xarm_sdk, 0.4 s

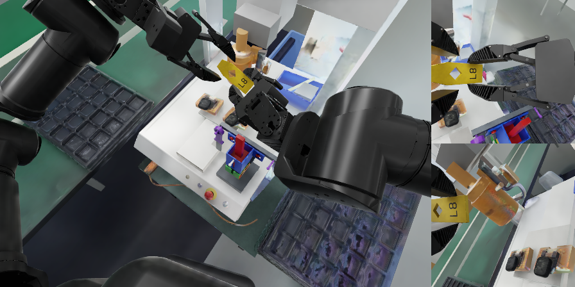R 514 26 313, 78 43 -45, -62 49 -61, 33. L 525 72 339, 17 -72 -67, -60 47 -65, 45. Camera 160 -9 711, 42 12 -90, 26 -96 0
right.set_servo_cartesian([514.3, 25.5, 312.9, -125.9, 40.6, -86.2])
right.set_gripper_position(298)
left.set_servo_cartesian([524.6, 72.3, 339.0, -135.9, -20.7, -146.8])
left.set_gripper_position(405)

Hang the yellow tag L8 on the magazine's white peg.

right.set_servo_cartesian([514.1, 25.6, 312.9, -125.9, 40.6, -86.2])
right.set_gripper_position(207)
left.set_servo_cartesian([524.6, 66.6, 333.0, -136.0, -20.7, -146.9])
left.set_gripper_position(413)
